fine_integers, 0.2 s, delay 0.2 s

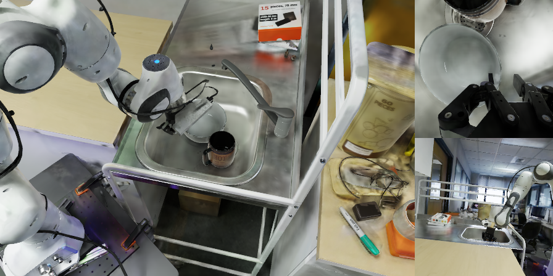R 510 22 -68, 18 0 -98, -98 3 -18, 40. Camera 109 -500 809, 40 40 -82, 71 -71 0
50953,2209,-6837,-20930,21592,-1898,4037

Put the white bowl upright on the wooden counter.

51850,2122,-10141,-20957,21641,-1948,4028
